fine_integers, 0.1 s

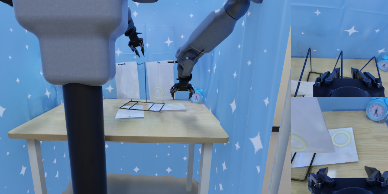R 414 -407 93, 60 -2 -80, -3 -100 0, 89. L 555 -168 337, 58 -31 -75, -15 -95 27, 28. Camera -609 -239 339, 97 4 -23, 4 -100 0
41376,-40678,9309,29678,-459,9831,8940,55479,-16757,33664,26783,-835,9099,2847

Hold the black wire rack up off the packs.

41372,-40697,9277,29693,-472,9818,8940,55624,-16691,33527,26812,-804,9073,2836
